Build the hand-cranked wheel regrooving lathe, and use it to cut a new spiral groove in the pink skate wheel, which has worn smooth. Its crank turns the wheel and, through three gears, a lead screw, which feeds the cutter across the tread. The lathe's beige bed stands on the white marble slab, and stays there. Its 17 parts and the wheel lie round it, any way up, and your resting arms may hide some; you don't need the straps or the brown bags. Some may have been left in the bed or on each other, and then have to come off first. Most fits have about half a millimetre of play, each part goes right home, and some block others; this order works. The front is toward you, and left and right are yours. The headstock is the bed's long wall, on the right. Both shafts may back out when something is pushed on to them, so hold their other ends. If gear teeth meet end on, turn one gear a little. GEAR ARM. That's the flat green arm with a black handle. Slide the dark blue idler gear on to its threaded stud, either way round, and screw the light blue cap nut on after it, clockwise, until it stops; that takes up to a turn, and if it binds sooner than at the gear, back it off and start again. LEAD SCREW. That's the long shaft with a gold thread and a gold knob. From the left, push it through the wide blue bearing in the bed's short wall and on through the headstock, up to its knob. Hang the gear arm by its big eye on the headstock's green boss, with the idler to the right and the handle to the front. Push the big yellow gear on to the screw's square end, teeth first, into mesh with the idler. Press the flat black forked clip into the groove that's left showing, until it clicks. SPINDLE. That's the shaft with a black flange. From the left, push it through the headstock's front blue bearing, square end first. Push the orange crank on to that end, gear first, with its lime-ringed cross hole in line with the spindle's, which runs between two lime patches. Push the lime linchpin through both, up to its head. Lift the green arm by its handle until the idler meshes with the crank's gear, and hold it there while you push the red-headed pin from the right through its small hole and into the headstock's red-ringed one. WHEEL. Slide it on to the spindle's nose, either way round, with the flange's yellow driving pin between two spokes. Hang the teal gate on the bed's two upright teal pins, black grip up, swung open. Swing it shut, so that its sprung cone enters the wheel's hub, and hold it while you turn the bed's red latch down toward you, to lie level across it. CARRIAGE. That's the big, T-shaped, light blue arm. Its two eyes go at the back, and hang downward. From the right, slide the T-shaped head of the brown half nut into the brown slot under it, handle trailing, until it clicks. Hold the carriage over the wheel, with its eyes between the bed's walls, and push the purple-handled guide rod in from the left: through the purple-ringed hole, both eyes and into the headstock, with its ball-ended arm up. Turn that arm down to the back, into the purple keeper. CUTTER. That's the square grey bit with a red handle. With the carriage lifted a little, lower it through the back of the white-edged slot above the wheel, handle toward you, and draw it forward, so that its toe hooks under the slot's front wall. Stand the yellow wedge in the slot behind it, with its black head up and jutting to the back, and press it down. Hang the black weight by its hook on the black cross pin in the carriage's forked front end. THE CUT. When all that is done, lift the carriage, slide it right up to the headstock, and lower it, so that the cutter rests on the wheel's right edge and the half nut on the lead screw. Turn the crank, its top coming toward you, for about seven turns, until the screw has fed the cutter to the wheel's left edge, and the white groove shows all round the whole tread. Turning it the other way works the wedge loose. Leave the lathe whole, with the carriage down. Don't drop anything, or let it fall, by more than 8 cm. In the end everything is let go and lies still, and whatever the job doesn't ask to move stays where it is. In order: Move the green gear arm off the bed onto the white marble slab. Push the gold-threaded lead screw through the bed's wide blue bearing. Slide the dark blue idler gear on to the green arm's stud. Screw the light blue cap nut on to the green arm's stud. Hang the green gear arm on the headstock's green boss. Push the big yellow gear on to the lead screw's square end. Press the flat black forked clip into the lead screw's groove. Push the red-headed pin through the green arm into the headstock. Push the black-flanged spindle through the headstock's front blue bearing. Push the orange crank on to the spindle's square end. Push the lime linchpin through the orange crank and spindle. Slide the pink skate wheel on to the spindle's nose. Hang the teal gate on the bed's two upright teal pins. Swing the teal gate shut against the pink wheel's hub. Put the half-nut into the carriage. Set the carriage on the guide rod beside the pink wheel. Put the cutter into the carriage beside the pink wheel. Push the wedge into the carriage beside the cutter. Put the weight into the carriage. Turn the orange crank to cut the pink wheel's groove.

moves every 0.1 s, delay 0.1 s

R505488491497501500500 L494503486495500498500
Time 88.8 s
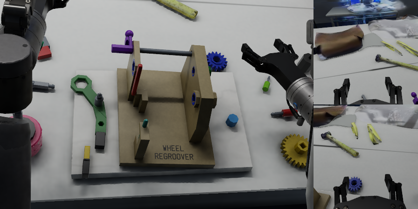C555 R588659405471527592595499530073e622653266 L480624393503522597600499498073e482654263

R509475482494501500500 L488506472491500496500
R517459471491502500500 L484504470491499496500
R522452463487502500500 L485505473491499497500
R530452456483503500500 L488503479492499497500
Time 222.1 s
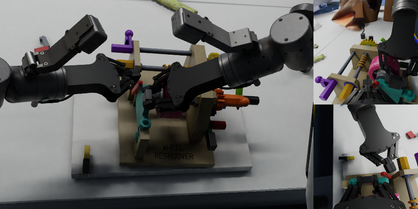C555 R526656358424564496496501600022e644587325 L526656371590521538538501408000e437596285

L502515475
L502517479
L501519482
L501519486e499511494
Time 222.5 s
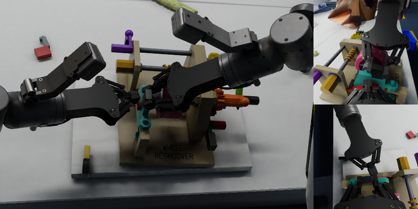C555 R526656358424564496496501600022e644587325 L527661363590521537538501408000e435597282

L501518488e500512495
L500515493
L499514495
L500513496
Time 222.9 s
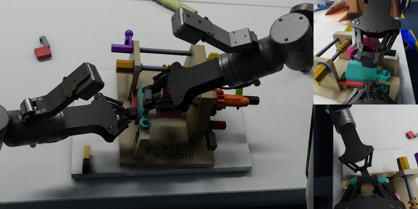C555 R526656358424564496496501600022e644587325 L527667359590521537538501407000e435601281

L500514496
L500509497
L500505498
L500504498
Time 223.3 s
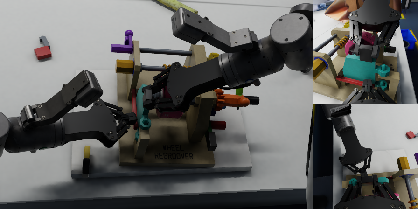C555 R526656358424564496496501600022e644587325 L527670358591520537538501408000e436602281

L500504498
L499504498
L499504498
L499504498
L499504498
L499504498
L499504498
L499504498
L499504498
L499504498
R500500500500500500516 L494496498
R500500500500500500516 L488488497498500500500
R501500500500500500514 L474480498499500501500
L465475501501500502500
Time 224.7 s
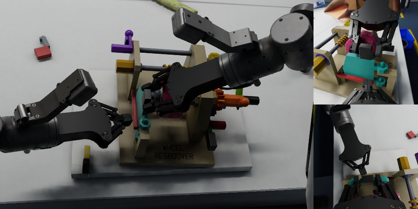C555 R526656358424564496496501600036e644586325 L523669357591522536537499407000e434600279

R505496501 L458471502508508516534
R511491501 L458468500514518530534
R514487502 L448465502517520532527
R514485502 L440469501516519530508e493481481
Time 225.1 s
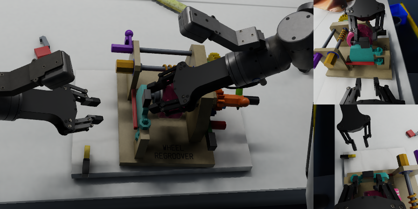C555 R529654358424564496496502600037e647585323 L507661354586545524518517403030e429591271

R519481501501501500491 L433479500514517528500e495489483
R525476501501503500491 L434483501514517526500
R542479501501504500493 L434490499514517525500
R557484499501504501500 L434493499513516524500
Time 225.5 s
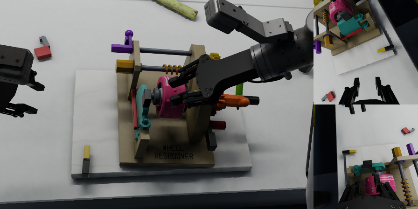C555 R539647358424565497498501600029e655582317 L480656352566573514480535409034e427585265

R567494500501504500500e542502455 L433498497512516524500
R569501500500504500500e537505454 L434501497512516525500
R569507500500504500500 L435506497513517525500
R570510499500504499500 L437509498513518525500
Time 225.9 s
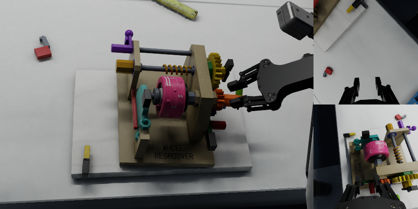C555 R565645357424564501502501600028e669582301 L452658351539591515445536424034e426583261

R569514498500504500500 L441515498513518526500
R569517500500504500500 L447518499514518526500
R570521500499504499500 L457526498513518525500
R569522501500505499500 L464530498512518525500
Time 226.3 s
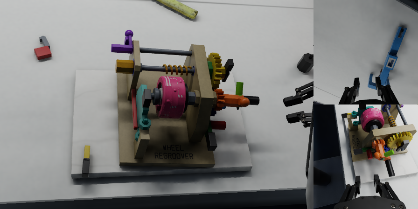C555 R592650356424564504505500600028e677582286 L426665351506596529417520449034e425584254

R568526500500505500500 L477531498509514521500
R567529499499504500500 L486529497507509516500
R567533499499504499500 L495517498503505508500
R566536500500505499500 L501507496
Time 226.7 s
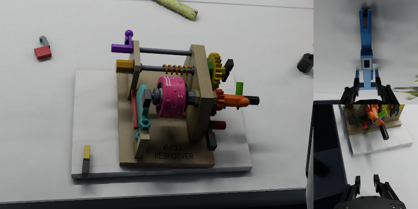C555 R618659356424564508510500600028e679583280 L415676352485590542406500465034e425586249

R558541499499505499500 L502499500
R551546499499505499500
R534542499499504499500
R521538499498503498500e494518514
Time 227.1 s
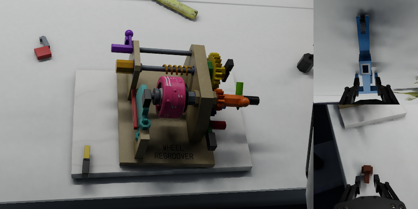C555 R639674356424564513516499599028e678586284 L415677351485590541406500466034e425586248

R508521500e497513506
R503509498
R501502499
hold
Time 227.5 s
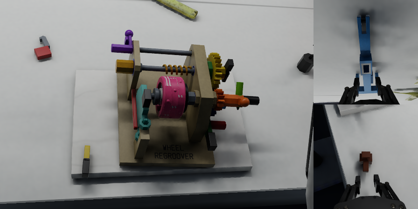C555 R642682356425565514518500598028e676590287 L416676351485590542406500466034e425586249

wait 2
R494506501500503500500 L499509503
R487511502500506501500 L498517506
R484513499499504501500 L497521506
R486512498 L496518505
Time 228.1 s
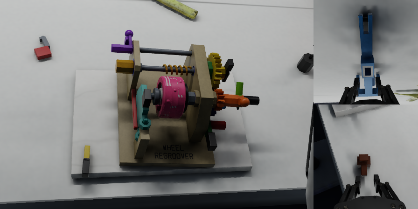C555 R640684357425564518523500597028e677590286 L416680353485589542406500466034e425586251

R491507499499500500472 L497511502500499501467
R496503498499499500472 L498505499500499501467
R500501499500500500484 L500502498500500500478
R500501499500500500487 L501502498499500500483
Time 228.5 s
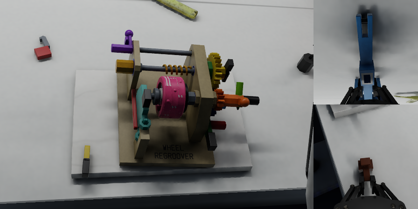C555 R637686357425564518523500597013e676590287 L415683354484589542406500466018e425587254

R500501499500500500487 L500502498499500500483
R500501498499500500487 L500502499499500500483
L500502499
L500502499
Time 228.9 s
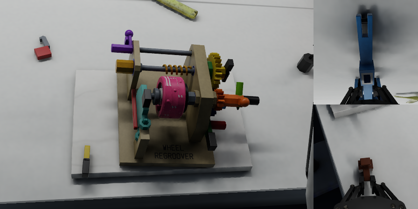C555 R637686357425564518523500597013e676590287 L415683354484589542406500465018e425587254

L500502498
L500502498
L500502498
L500502498
L500502498
L500502499
L500502499
R495487501500498500490 L511491499498502499490
R490474503500497500490 L522480500495504499490
R476456513502496501490 L540467508496505499490
R465448520502495501490 L551459518498505499490
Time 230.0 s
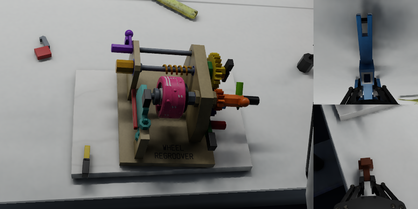C555 R634682355426566513520504598013e677588286 L420680352486592536405498468018e425586255

R454447524502495502490 L562459520498505499490
R450449525502495502490 L562461519498505499490
R446453525502494502490 L564463519498505499490
R445455526503495501490 L563464519498504499490
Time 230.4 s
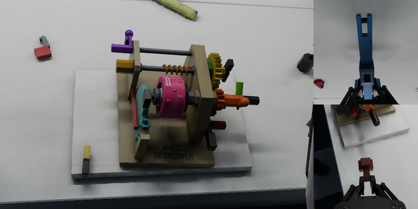C555 R617664362425565507514505599013e677586287 L444667357490595530404498473018e427584262

R443459525502495501490 L564465519499504499490e511495537
R442461525502495502490 L564466519499503500490e514493540
R440463524502495502490 L566469518499503499490
R441465524502495502490e478505535 L565470518499504499490
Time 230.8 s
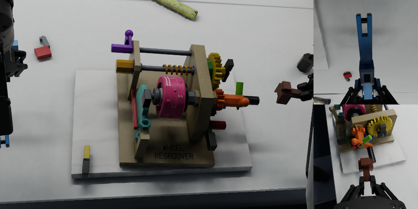C555 R596651370424565501507506600013e672585297 L469655362492596526403498478018e432581277

R440468525501495502490e473505537 L563469519499503499490
R439471523500495502490 L564469519499503499490e535470543
R441477521501494501490 L565470518499503499490e540466540
R443478521502494502490 L561470518499503500490
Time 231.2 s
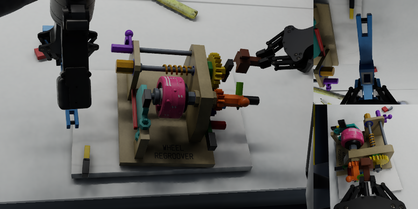C555 R573642378424565495500507600013e661587312 L496645367495598521402499482018e444574294

R455488516501495502490 L563473517498503500490
R465494512500496502490 L565474517497504499490
R482496508 L563476517497504499490
R492495504 L559478517497503499490
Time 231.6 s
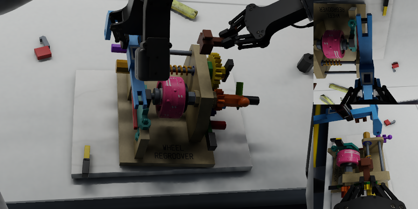C555 R557639383424565490493508599013e649587322 L522637372497599515401499488018e463564308

R499495503 L546486514497503499490
R499495503 L535491512497503500490
R499495503 L516495507e524491503
R498495503 L505495504
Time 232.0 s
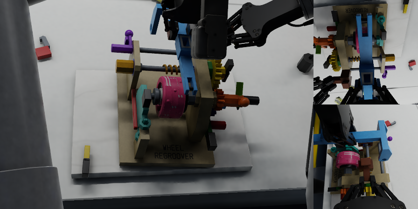C555 R556639383424564489493508599013e648587323 L539633376499600509400500493018e481559313

R498496502 L498496503
R499497502 L501496502
R499498501 L501496502
L501496501
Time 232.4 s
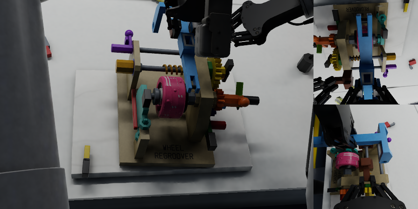C555 R556638384424564490493507599013e648587323 L539633376498600510400499493018e483558313

L501497501
L501498501
hold
hold
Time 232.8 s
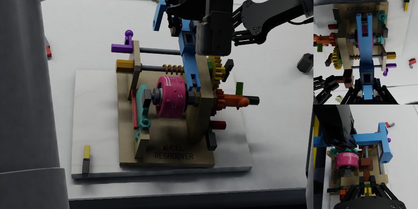C555 R556638384424564490493507599013e648587323 L539632377499599510400499492018e483558313

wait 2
R498499502501500499490
R497499503502500498490
R493500502
R489501500
R487502498
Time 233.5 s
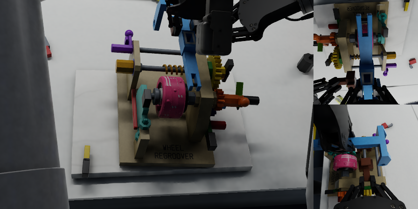C555 R554638385424565491493505600013e647586324 L539632377499599510400499492018e483558313

R488501498
R492500498
R496500499
hold
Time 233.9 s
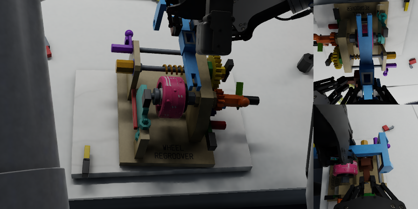C555 R550638384425565491493505600013e645586325 L539632377499599510400499492018e483558313

R500501501
R500501500
R500502499e501494500
R500501499e501494500
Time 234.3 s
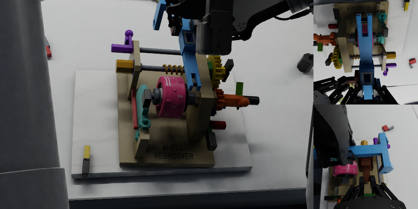C555 R549638384425565491493506600013e644586325 L539632377499599510400499492018e483558313

R501500499
R500499499
R499499500
R499500501
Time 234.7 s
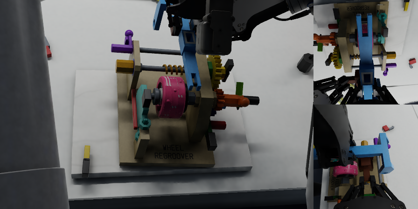C555 R549638384425565491493505600013e644585325 L539632377499599510400499492018e483558313

R499501502
R499501501
R499502499
R498501499
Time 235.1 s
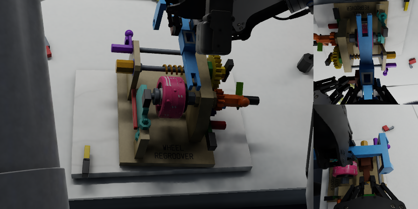C555 R549638384425565491493505600013e644585325 L539632377499599510400499492018e483558313

R497500499
R497500499
R498500499
R498500499
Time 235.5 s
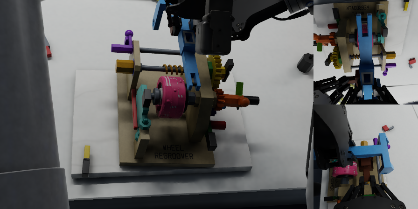C555 R549638384425565491493505600013e644585325 L539632377498599510400499492018e483558313

R498500499
hold
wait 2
R495500499
R489500499
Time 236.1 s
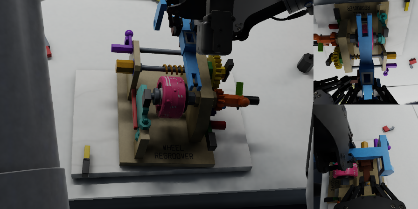C555 R548638384425565491493506600013e644585325 L539632377499599510400500492018e483558313

R489500499
R492500499
R496499500
R498499500
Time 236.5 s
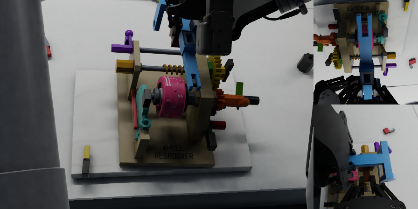C555 R544638384425565491493505600013e642585326 L539632377498599510400499492018e483558313

hold
hold
R500500500500500500514
R500500500500500500507
R500500500500500500505
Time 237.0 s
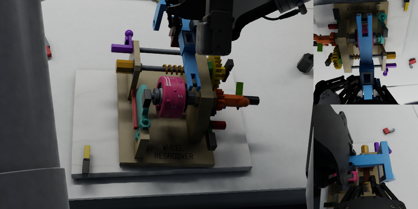C555 R544638384425565491493506600017e642585326 L539632377499599510400500492018e483558313

hold
R507495501
R513490502
R516485503
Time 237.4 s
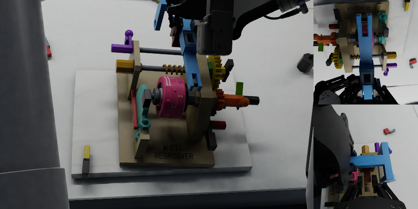C555 R545637384425565491493506600020e643584326 L540632377499599510400500492018e483558313

R516483502499501500500
R523486499510499503510
R531489496522496507510
R535492483531494510507
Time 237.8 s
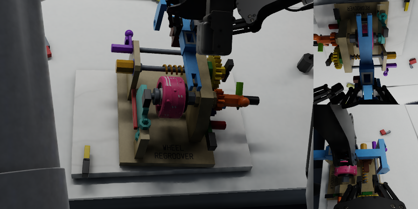C555 R553630384423563497491495599025e650583321 L539632377499599510400500492018e483558313

R534494472535493512500
R523497462537492512500
R513501458538493512500
R497503453538492512500
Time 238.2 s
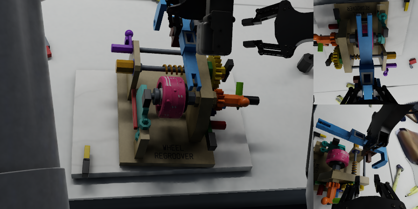C555 R563626375413545519488442580029e669585301 L539632377499599510400499492018e483558313

R488506452538493512500
R471506456538493512500
R461507460537492511500
R459508475529494508500
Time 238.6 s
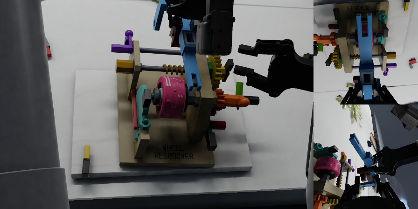C555 R555625359405514529495405530029e675589291 L539632377499599510400499492018e483558313

R464510491520497506500e484528522
R480508499510499502500e490520512
R494506500
R501503501
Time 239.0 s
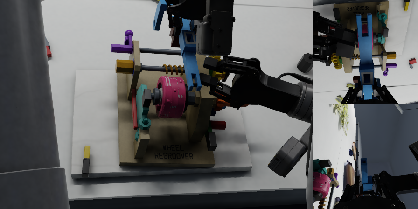C555 R544627355403501526501400505029e670596297 L539632377499599510400499492018e483558313

R501503501
R501503501
R501503501
R501502500
hold
